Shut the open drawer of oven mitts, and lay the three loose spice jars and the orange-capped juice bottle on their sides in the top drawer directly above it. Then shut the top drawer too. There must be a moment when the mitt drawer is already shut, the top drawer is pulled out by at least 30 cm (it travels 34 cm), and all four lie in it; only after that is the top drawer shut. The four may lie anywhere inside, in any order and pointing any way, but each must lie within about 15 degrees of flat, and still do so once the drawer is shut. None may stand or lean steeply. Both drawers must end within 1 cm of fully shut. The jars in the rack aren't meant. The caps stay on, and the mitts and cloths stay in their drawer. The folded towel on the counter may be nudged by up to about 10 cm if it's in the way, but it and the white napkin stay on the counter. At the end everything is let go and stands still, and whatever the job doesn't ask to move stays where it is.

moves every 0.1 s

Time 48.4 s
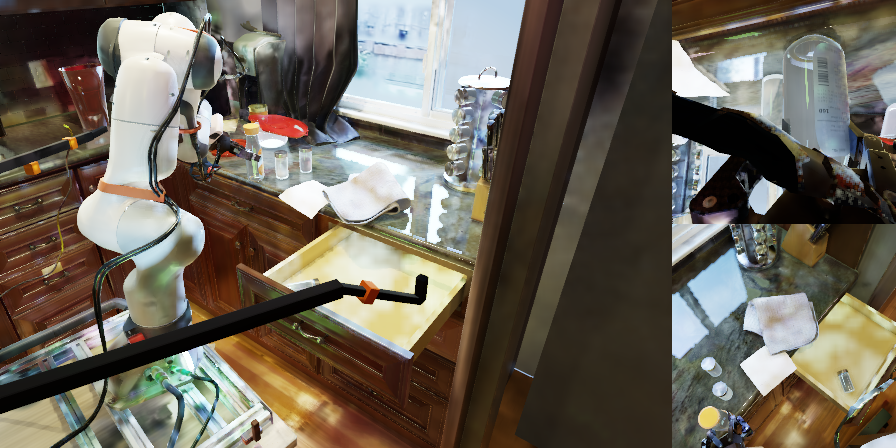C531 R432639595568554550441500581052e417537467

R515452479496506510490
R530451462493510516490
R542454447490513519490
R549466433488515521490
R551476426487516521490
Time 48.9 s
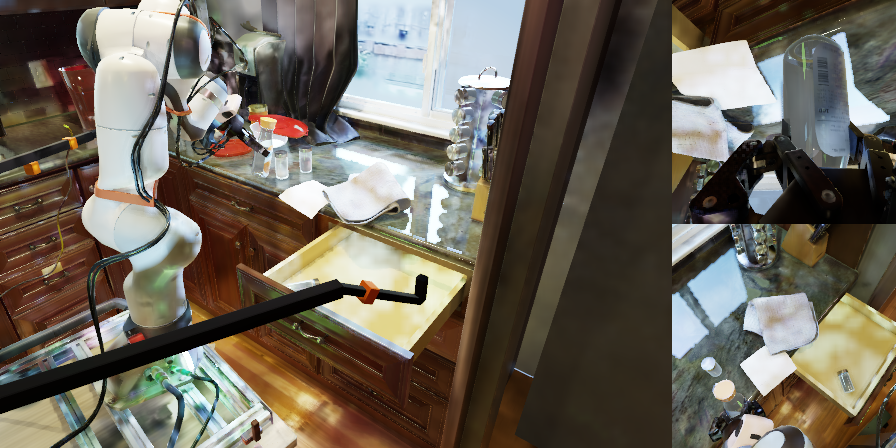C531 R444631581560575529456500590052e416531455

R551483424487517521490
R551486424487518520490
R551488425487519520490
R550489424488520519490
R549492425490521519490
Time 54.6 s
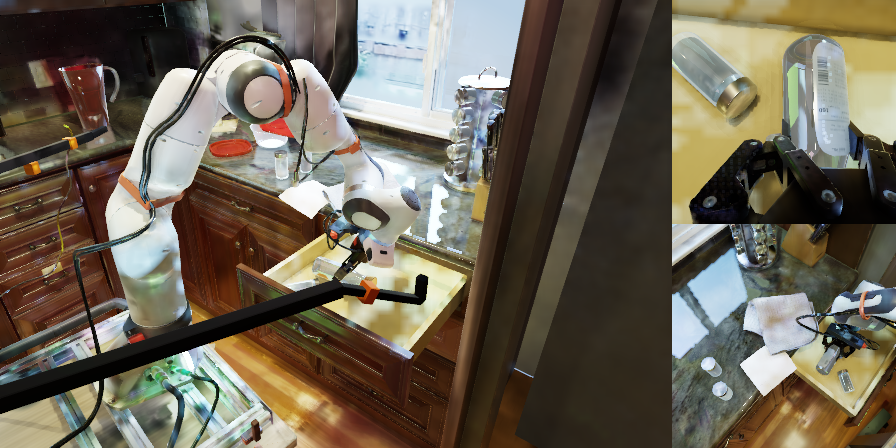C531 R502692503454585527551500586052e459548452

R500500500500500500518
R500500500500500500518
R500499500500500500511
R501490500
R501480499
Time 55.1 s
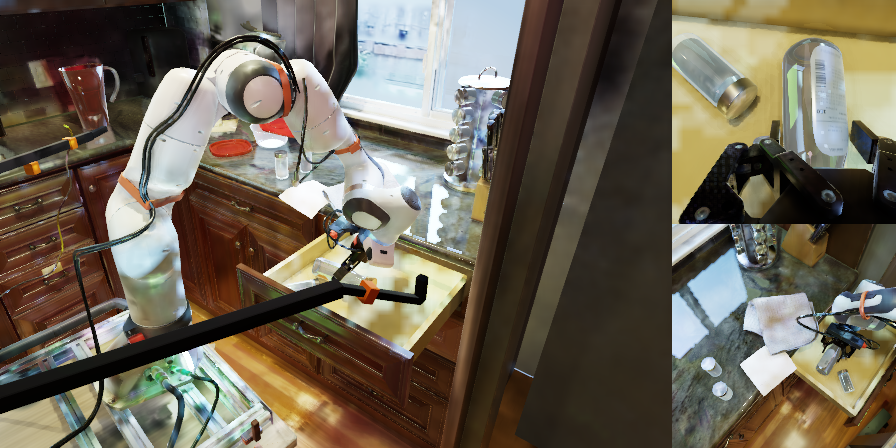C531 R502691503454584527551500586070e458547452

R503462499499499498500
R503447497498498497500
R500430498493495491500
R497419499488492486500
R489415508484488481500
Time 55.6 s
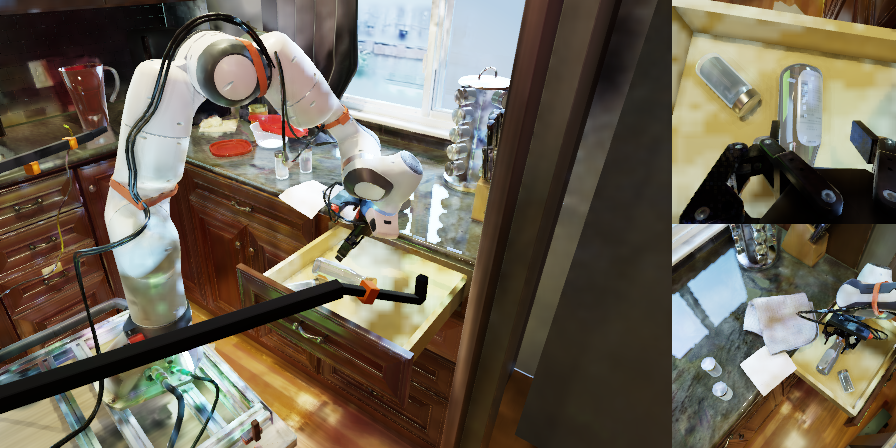C531 R504671504459589522546499589070e447538447

R482415515481485478500
R476424524481483476500
R474434530481481476500
R471447538483480476508
R471456544484478476508
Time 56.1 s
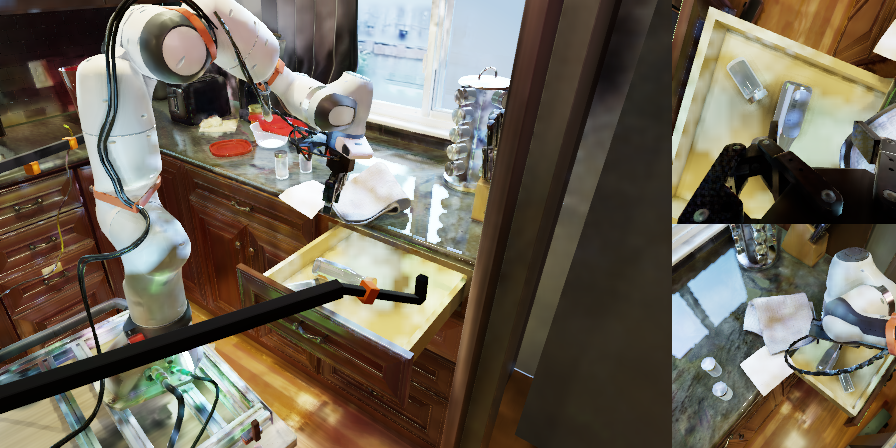C531 R494643514484599495523509597075e426529441

R470464553487477476505
R470467560490476476500
R468473568494475477500
R466476572497474478500
R464482576502474478500
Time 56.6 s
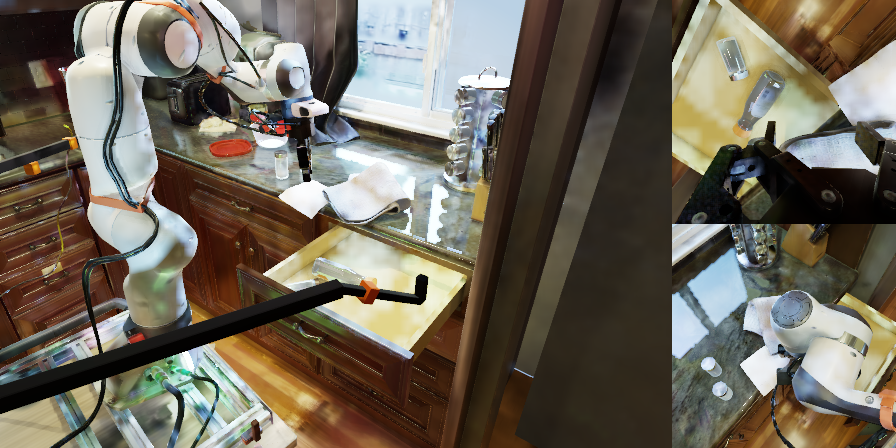C531 R480632533513598485497516599077e419527442

R464486581507474478500
R463492585512475478500
R461497587516476479500
R459502588518477480500
R456505588520477480500
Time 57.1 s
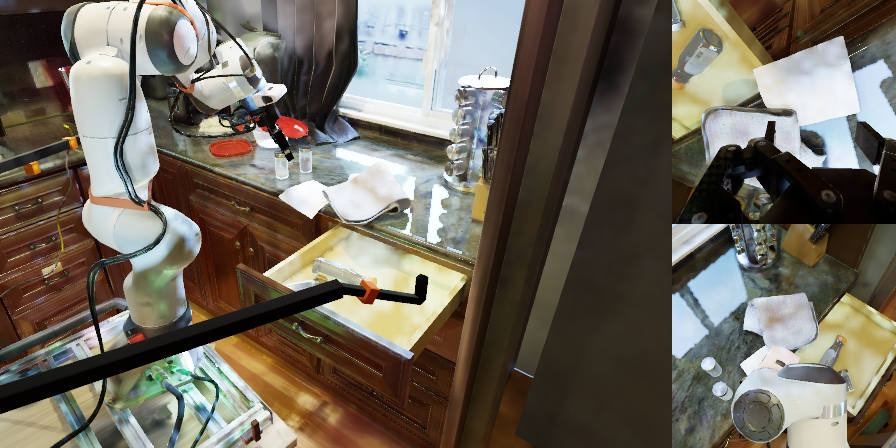C531 R464627560541591505470509595077e415528445

R456507584519479481500
R455507581518480482500
R459507572515483485500
R463505567513486487500
R471504557509489491500
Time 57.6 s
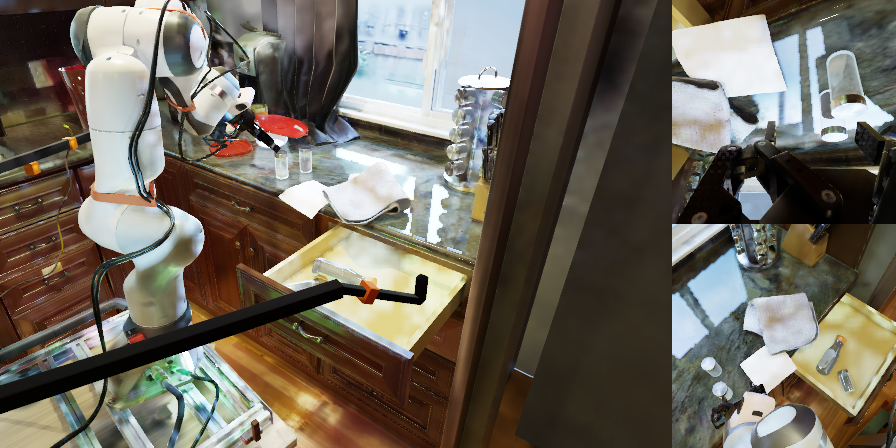C531 R450627583559574533449502586077e416530453

R476504549507491494500
R484504536504494497500
R489504527503496499500
R492504520503497499500
R492503517503498500500
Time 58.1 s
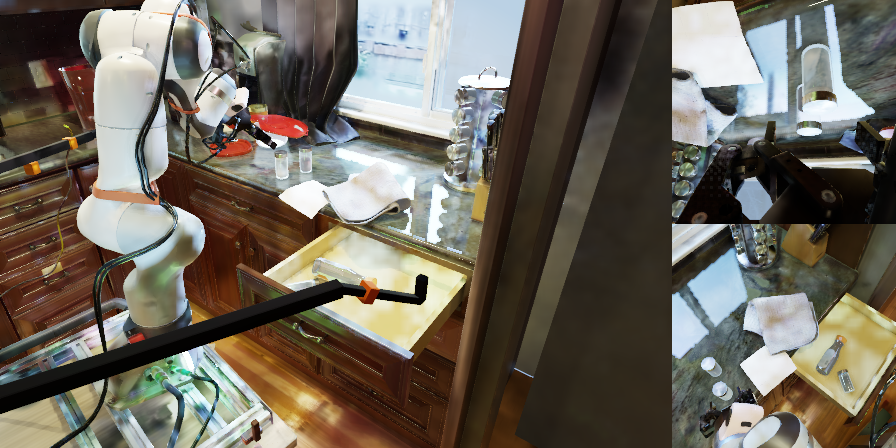C531 R447627590560570538445502584077e417532458

R492503516502498500500
R491504515
R492504514
R494504510
R497503506
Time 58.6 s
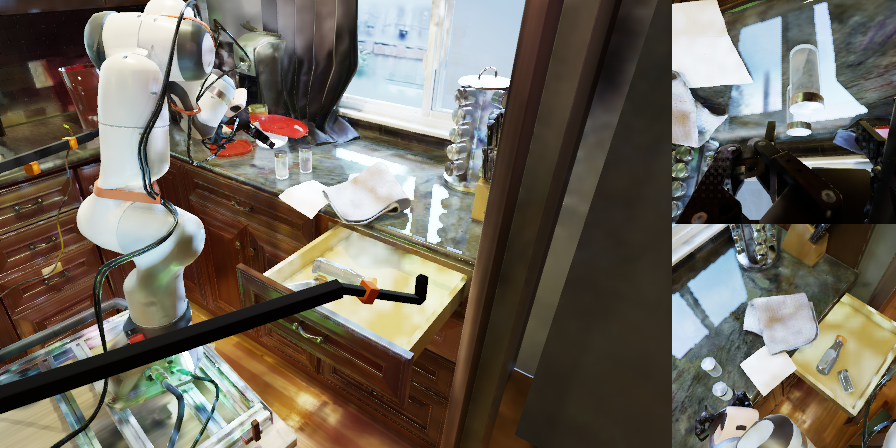C531 R445628594560570540444501583077e417533460

R499501503
R501499500
R501498498
R500498498
R500498497
R500499497
R500499497
R500499497
R500499497
R500499497
R500499497
R500499497
R500499497
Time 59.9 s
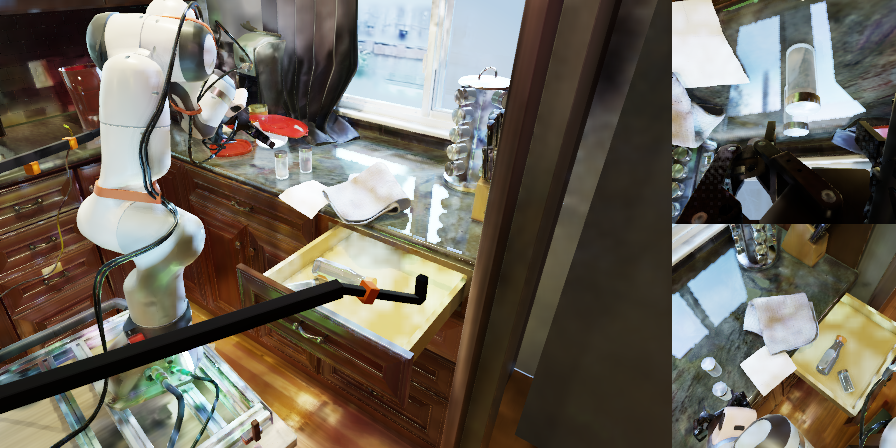C531 R445628595560570540444500583077e417534461

R500500497
R500500498
hold
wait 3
R504507502
R508514504
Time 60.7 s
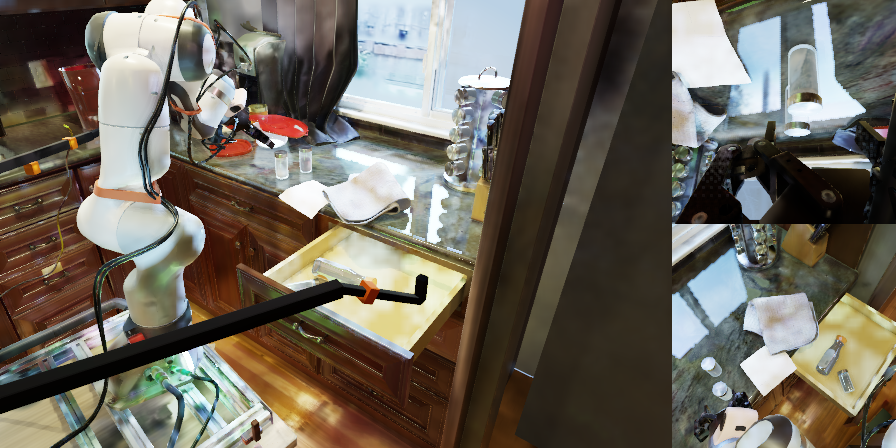C531 R445628594560569540444501583077e417534461

R513525507
R518534511
R519539515
R517540518
R516537521
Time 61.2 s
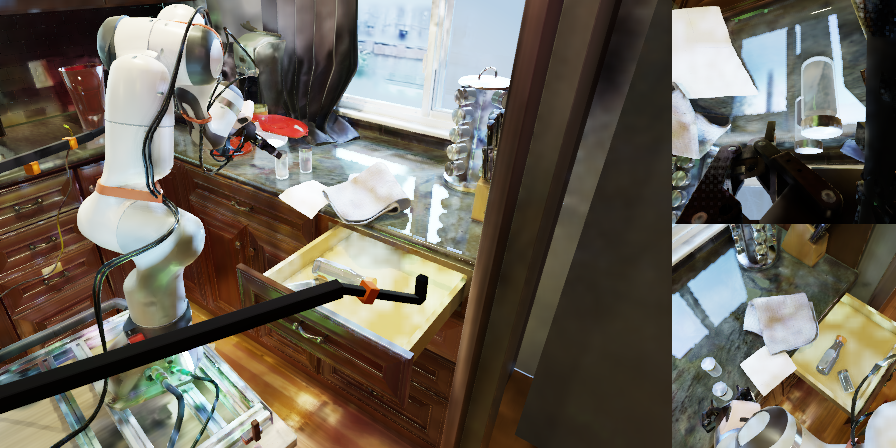C531 R450638593561569538445503583077e420536465

R515534524
R513529523502499502500
R511525522502499502500
R507518519
R504511516
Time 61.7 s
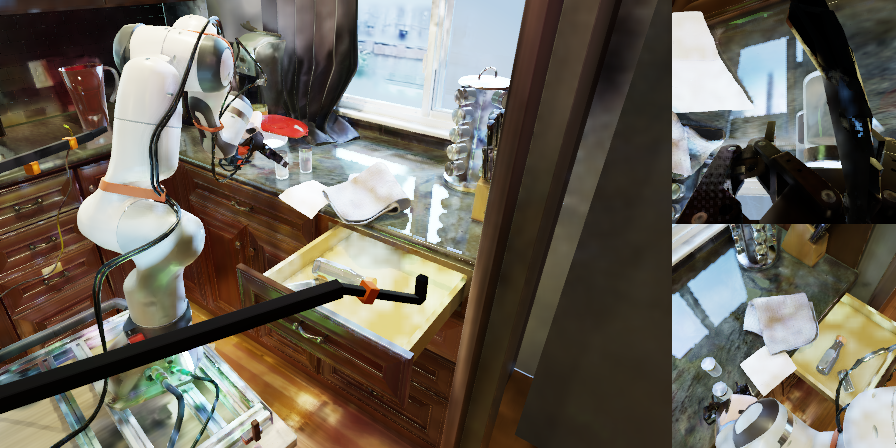C531 R454646596561569538445502583077e423540470

R502507514
R501505513
R501505512502499501460
R501506512502499501460
R501506510502499501460
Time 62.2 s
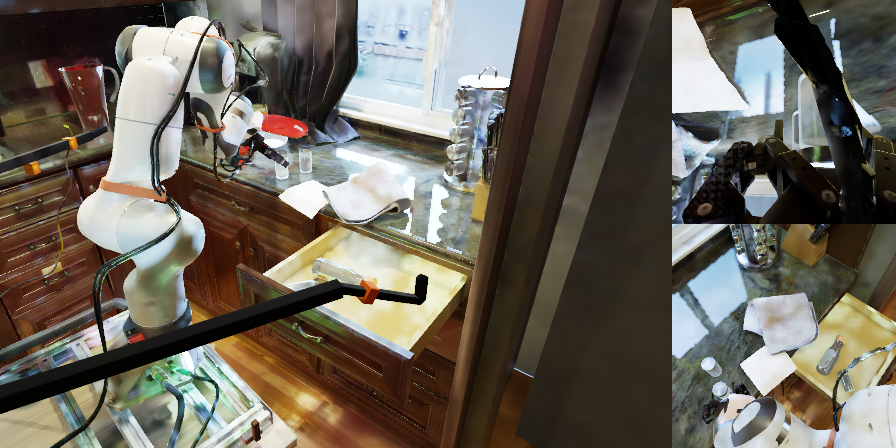C531 R454646598560569540444501583059e423541472

R501506507501499501460
R500503504500500501460
R500501502500500500460
R499500500500500500460
R499500499500500500460
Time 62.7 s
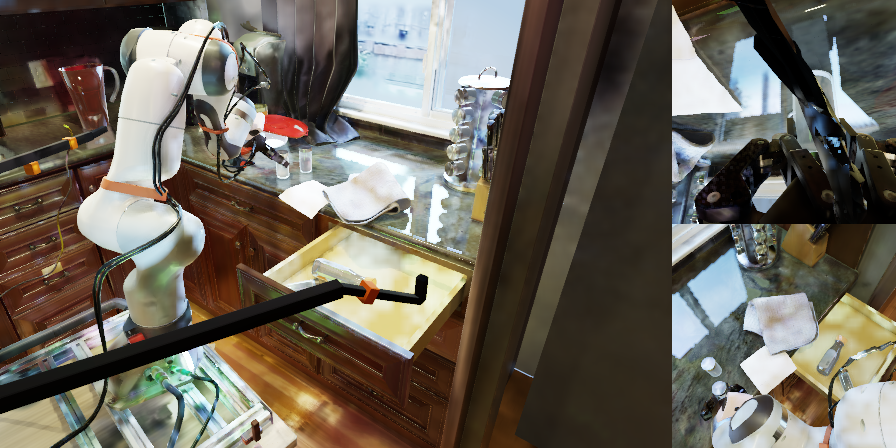C531 R455647600560569541444500583043e424542473

R499500498500500500460
R499500498
R499500498
R499500498
R499500498
R499500498
R499500498
R499500498
R499500498
R499500498
R499500498
R499500498
R499500498
R499500498
R500500498
R500500498
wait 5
R501489500
R501478500
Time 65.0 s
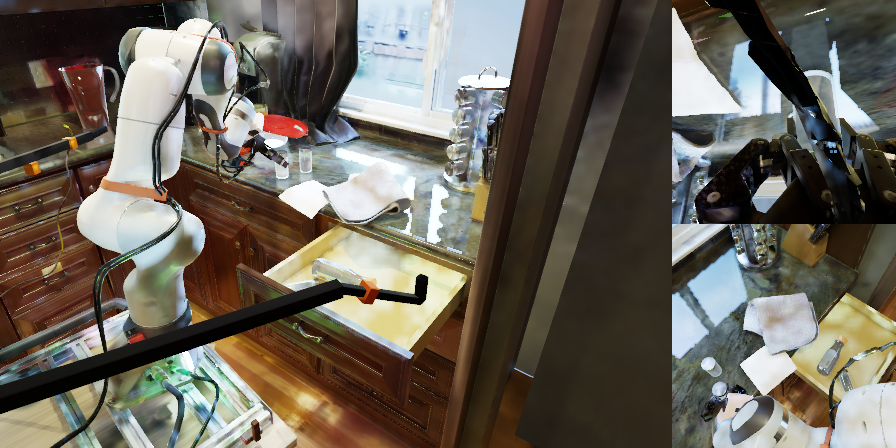C531 R454647600560569541444500583042e424542472

R501454498498501502490
R502432497497501504490
R510433475492501512490
R518443453487502519490
R525468432483503525490
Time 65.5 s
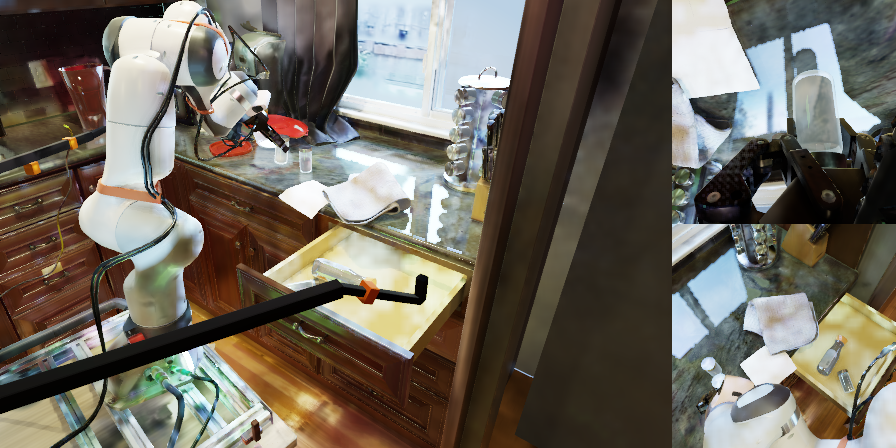C531 R457631593550580533448498585042e422535462

R527487420481503528490
R525502415480502529490
R521510414479502529490
R518514415480502530490
R517515416481502530490
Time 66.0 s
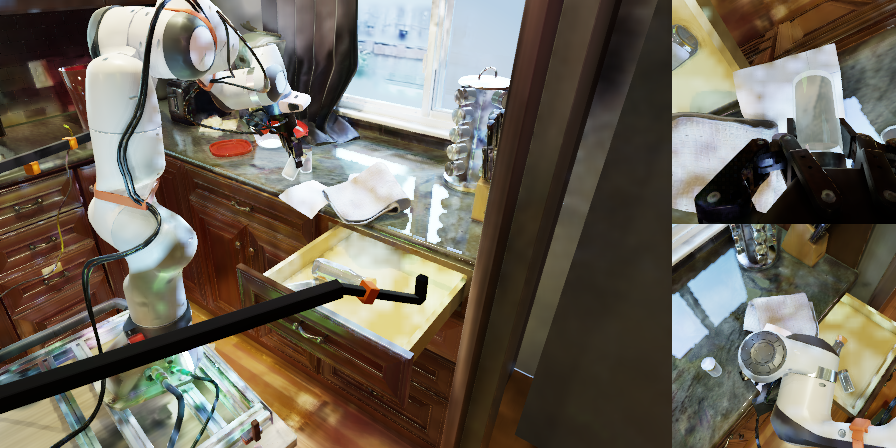C531 R469634564521597509455501589042e421530450

R518515417482502530490
R519516419484502529490
R518516421486503528490
R518518424488503527490
R518520426491503526490
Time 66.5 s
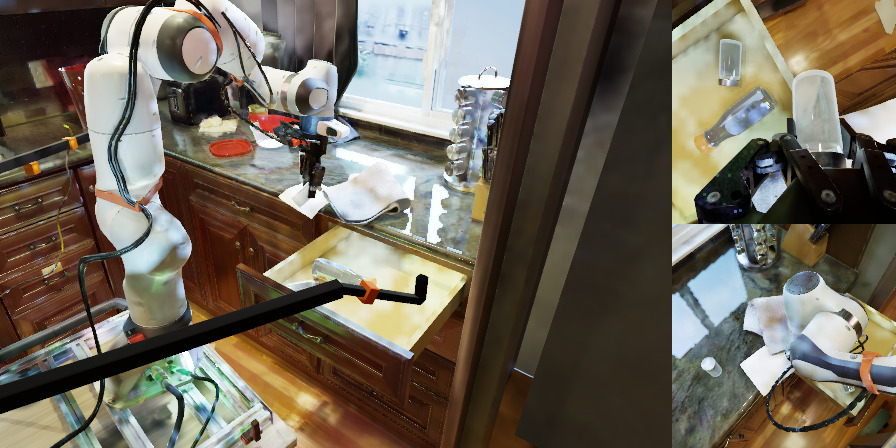C531 R481643527486598485462508592042e427530446

R519523429493503525490
R520525430495504523490
R521527431497504522490
R521529433499504521490
R521531434500504521490
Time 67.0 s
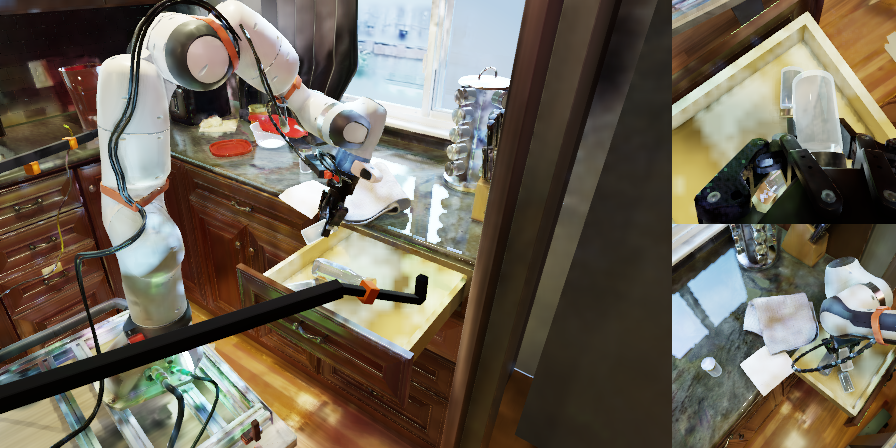C531 R490654499464591479467509594042e435532445

R521536437501503521490
R521540440502503521490
R520547449502503520490
R520552457502503520490
R517553476502502517490
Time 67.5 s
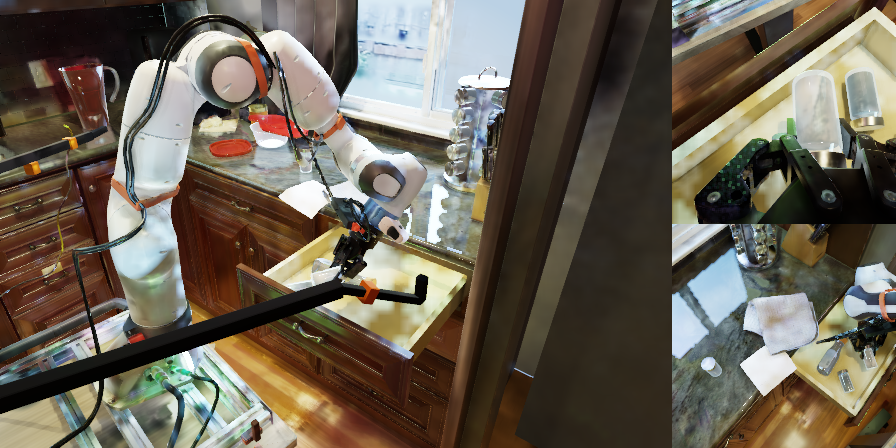C531 R497673469443580480473505596042e452540446

R514553492502501515490
R510546506502500511490
R508539514503499508490
R508530516504499505490
R509524516505499503490
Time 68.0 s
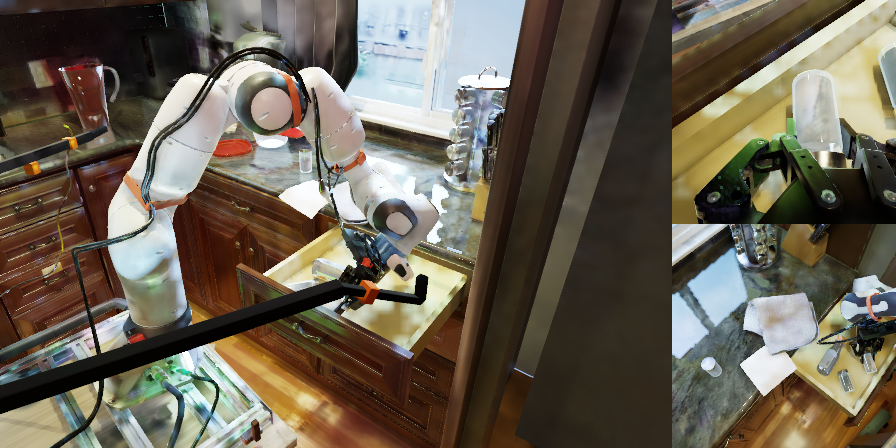C531 R498690464436574479474505596042e465552450

R508514516505499502490
R508506516505499502490
R507501516505499502490
R507499516505500502490
R506499515505500502490
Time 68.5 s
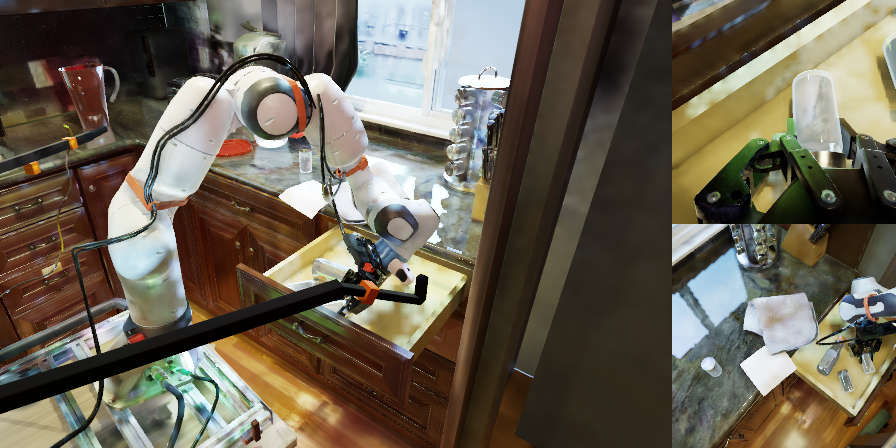C531 R499693465436574479474505596042e467554450

R505499515505499502490
R504500512504499502490
R501500508502499502490
R499499504
R499498500
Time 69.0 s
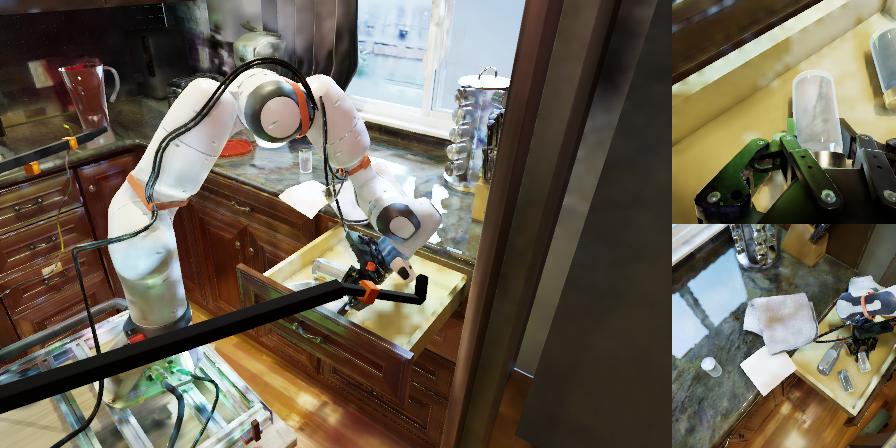C531 R501693469435574481473501596042e468556451

R499498499
R499498498
R499499499
R499499499
hold
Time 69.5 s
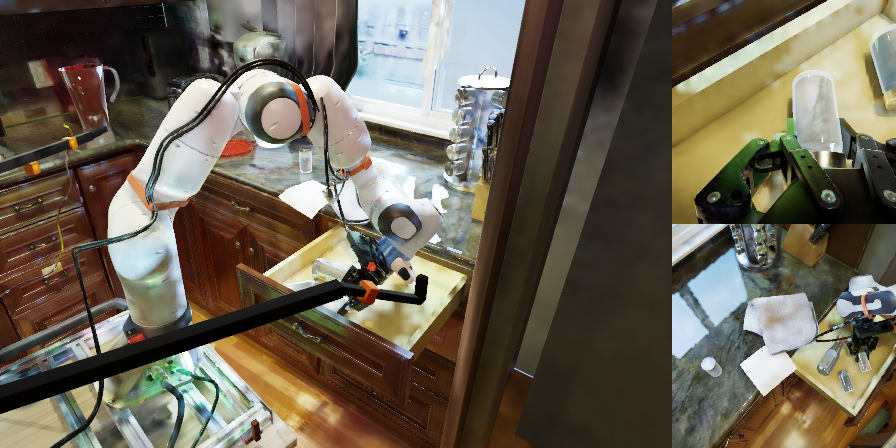C531 R501693468434573481473500596042e468556451

hold
hold
R499499500500500500518
R499498499500500500518
R499498499500500500518
R500498499500501500511
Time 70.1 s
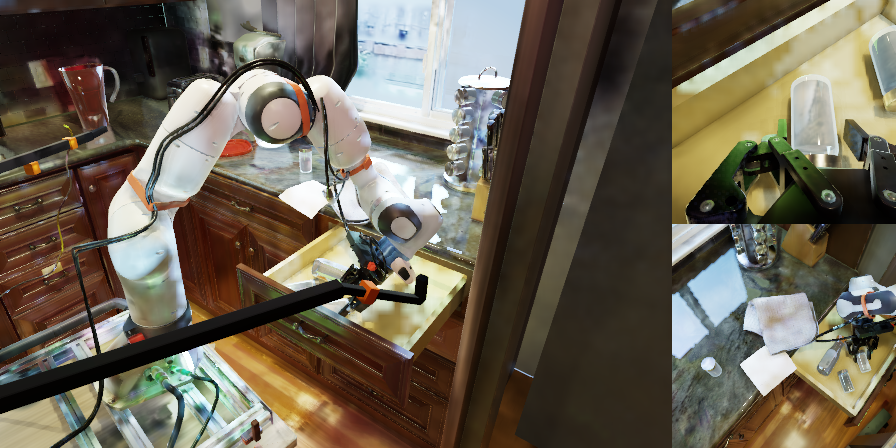C531 R500693468434573481473500596059e468556451

R501489500
R503479500
R504460502500500499500
R505444503500500497500
R501432517501499492500
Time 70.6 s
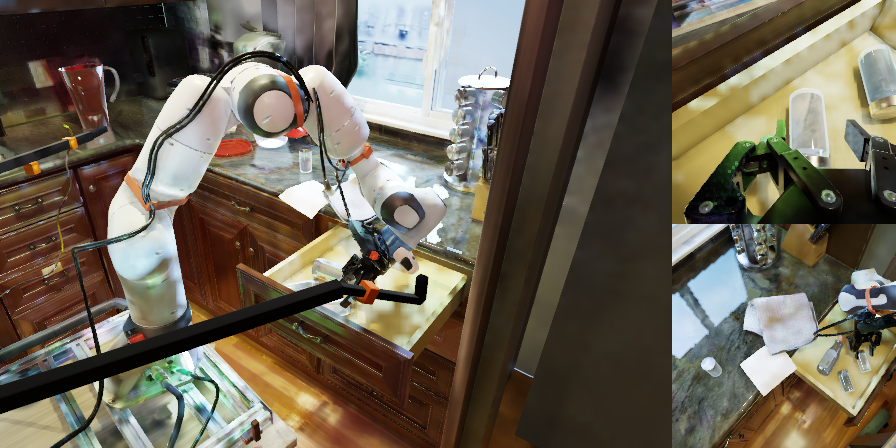C531 R502683469434573482473499596060e464551449

R495426529501498487500
R484432548500497483517
R475441560499496482517
R469453569499496481514
R470464573500496481500
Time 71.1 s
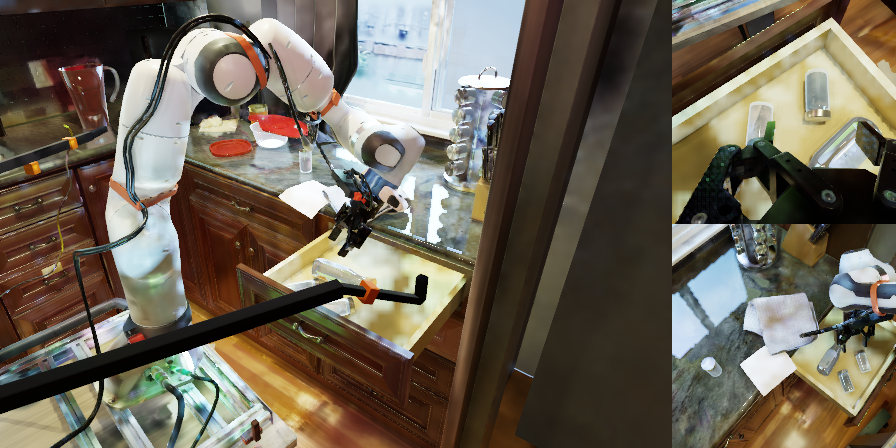C531 R497658489449584480468503595078e447538448

R474473574501496480500
R477478574502496479500
R480481575503496478500
R481482575504496478500
R483483576506495476500
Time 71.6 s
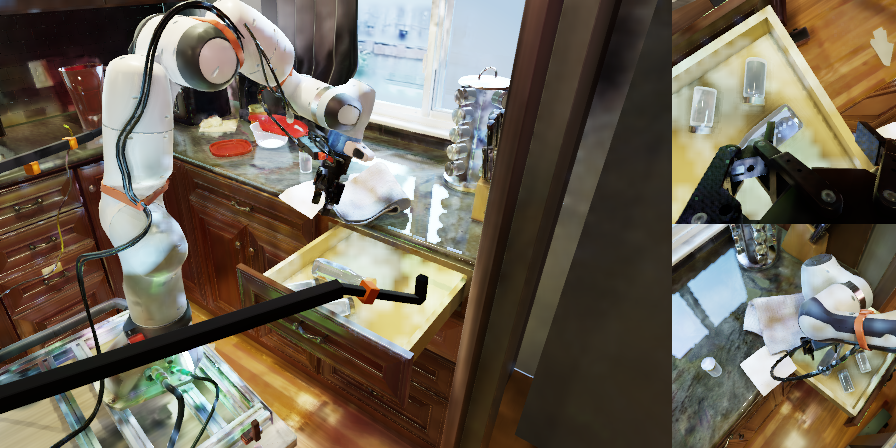C531 R487649517468593482464506593077e435533449

R485483578507495475500
R486484580510495473500
R486484582512495472500
R485484583514495471500
R484483584515495470500
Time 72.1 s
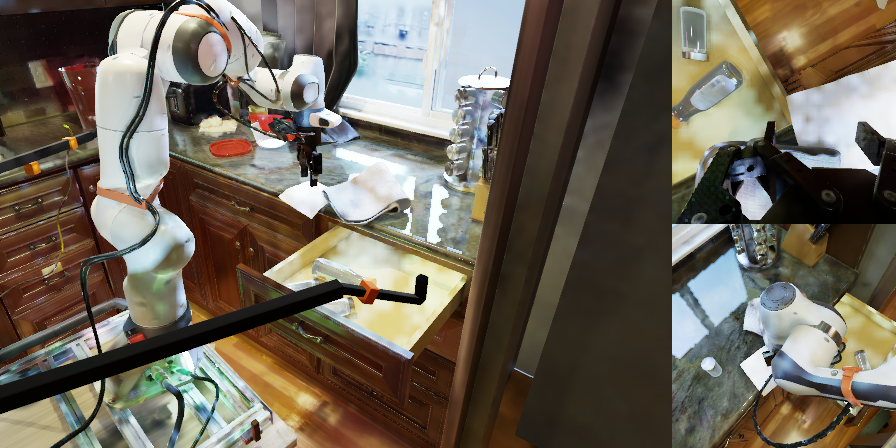C531 R479642547499600493459506591077e428532452

R483483584517495470500
R482483585518495469500
R481485586519495470500
R480487588520495470500
R480489588519495472500
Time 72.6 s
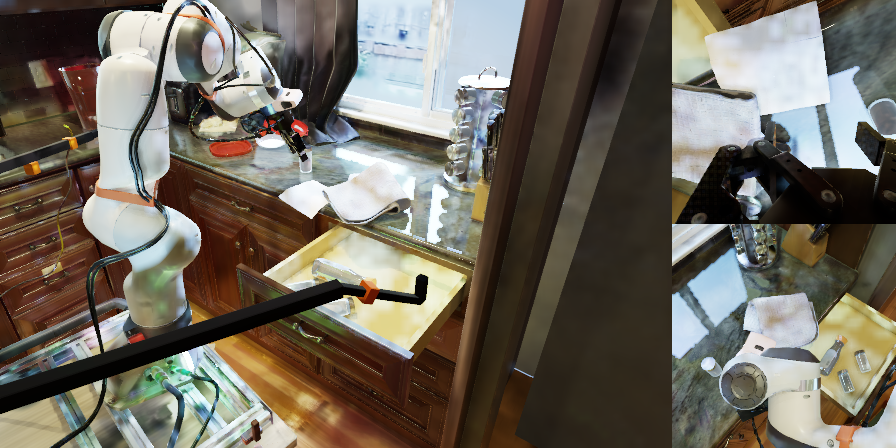C531 R471632578541590517455504589077e423533457

R481491587518495474500
R484493579515496479500
R487495572513496482500
R491498557509497487500
R494500544506498490500
